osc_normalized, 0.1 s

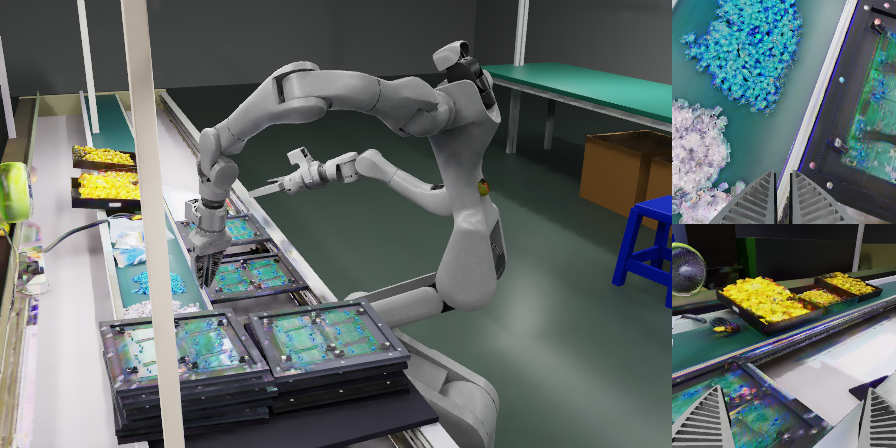R 512 -250 108, 94 -4 -33, -4 -100 2, 118. L 374 345 46, 25 -13 -96, -47 -88 0, 11. Base. Camera -534 1758 806, 34 -88 -34, -93 -36 0

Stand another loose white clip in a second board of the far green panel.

[0.000, 0.000, 0.000, 0.000, 0.000, 0.000, -0.96, 0.001, 0.092, 0.006, 0.009, 0.023, 0.044, 0.80, 0.000, 0.000, 0.000]
